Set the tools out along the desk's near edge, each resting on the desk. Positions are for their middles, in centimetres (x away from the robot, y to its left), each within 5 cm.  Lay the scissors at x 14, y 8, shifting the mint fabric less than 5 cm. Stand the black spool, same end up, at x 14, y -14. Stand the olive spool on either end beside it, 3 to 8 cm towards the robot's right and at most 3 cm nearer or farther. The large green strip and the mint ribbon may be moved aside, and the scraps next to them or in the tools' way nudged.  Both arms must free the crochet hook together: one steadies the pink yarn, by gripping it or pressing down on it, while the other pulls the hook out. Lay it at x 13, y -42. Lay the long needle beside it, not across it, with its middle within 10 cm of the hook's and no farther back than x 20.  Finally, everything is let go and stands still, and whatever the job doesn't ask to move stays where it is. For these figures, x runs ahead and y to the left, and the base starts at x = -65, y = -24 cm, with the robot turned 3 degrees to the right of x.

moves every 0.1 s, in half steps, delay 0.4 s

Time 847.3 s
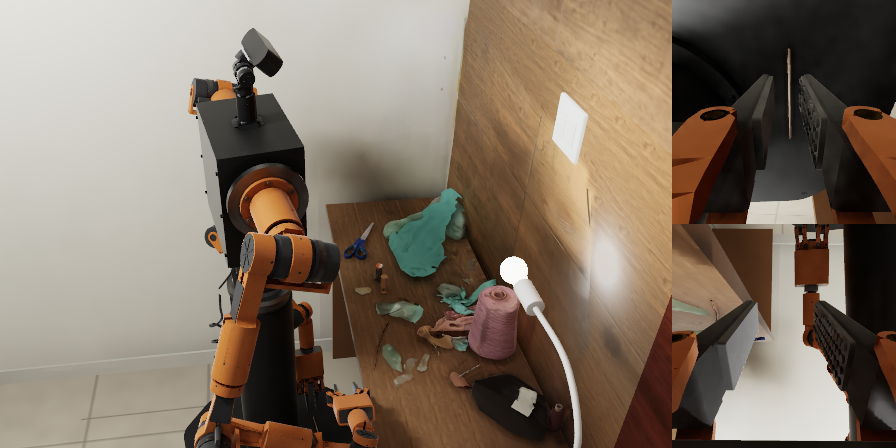C535 R504830548489550586401501487038e440769464 L481916606506597477597499524017e425783652 E500545

R500506500e500508500 L500506500e500508500
R499504502e500506500 L502504501e500506500
R500504500e500506500 Le498506499
Re500506500 Le496506501
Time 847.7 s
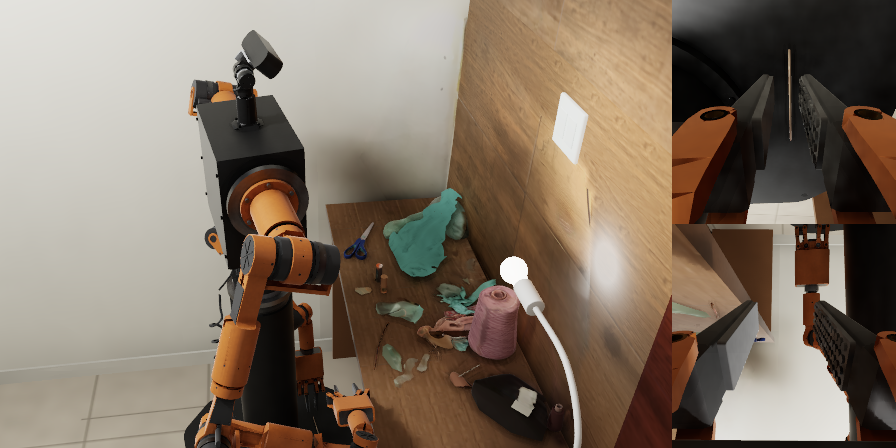C535 R504831548489550586401501487038e440770464 L481917606506597477597500524017e425784652 E500545

Re499506497 Le496506501
Re499506497 Le496506501
Re498506499 Le494506500
hold
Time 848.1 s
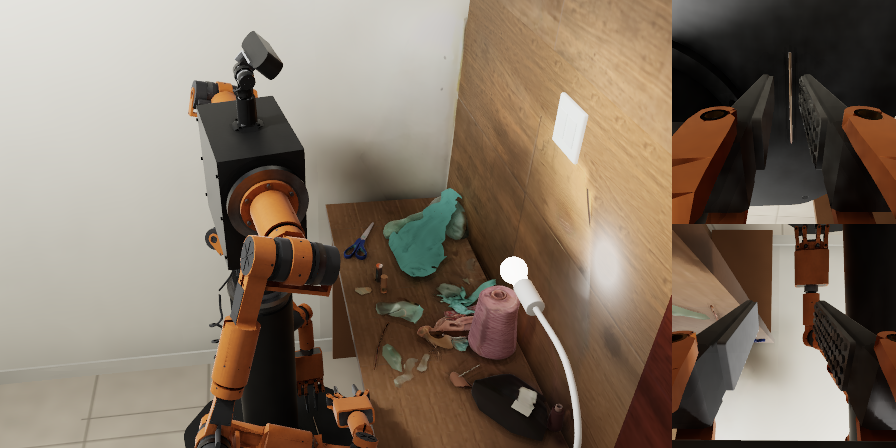C535 R504832548489550586401500487038e440770464 L480917606506597478597500524017e425784652 E500545

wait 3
L501504498
L501506498
L504512495499498502500
L504518493e533502508
L507520492500496500500e537500510
L506522494
L506520494
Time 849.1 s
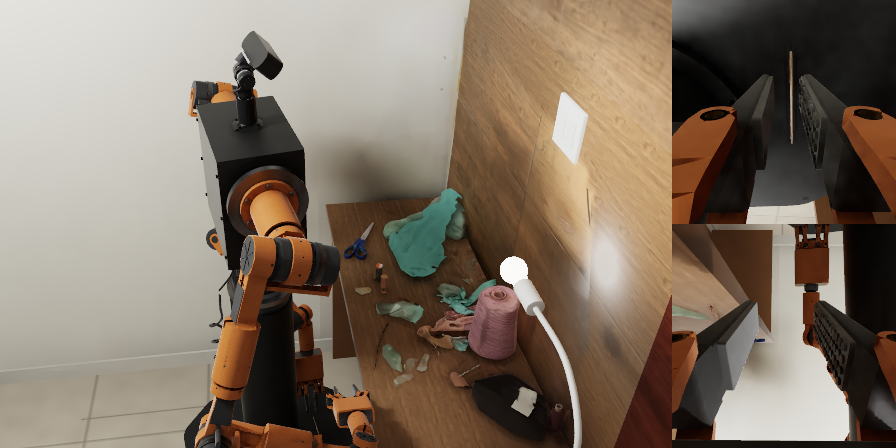C535 R503832548489550586401500487038e440770464 L480918606505597477597500524017e427784652 E500545

L509518492498498499500
L506514494
L503508497
L503502497
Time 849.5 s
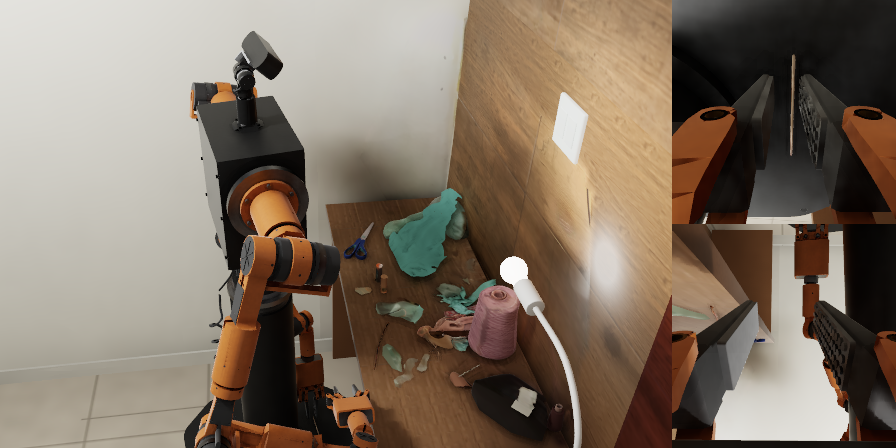C535 R503832548489550586401500487038e440770464 L481923604505597478597501526017e434783652 E500545

hold
hold
hold
L500504500
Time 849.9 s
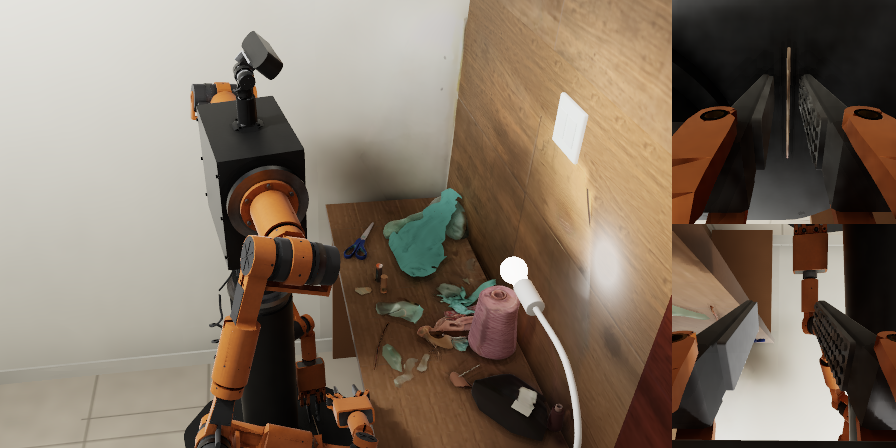C535 R503832548489550586401500487038e440770464 L482925603505597477596501527017e440782650 E500545

L500506500
L502506501
L502506501
L500506500
L501504498
L503504499
